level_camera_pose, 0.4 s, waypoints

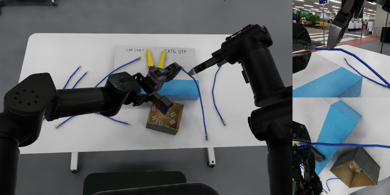R 226 722 430, -65 75 -9, -57 -56 -60, 4. L 180 728 451, 75 30 59, -18 95 -25, 12. Camera 862, 6 92 40, 100 -6 0
R556681357435575491443444440004 L545682363575530559482595475012

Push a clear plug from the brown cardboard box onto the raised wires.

R556681357435575491443443440000 L548682360577525558481597482000
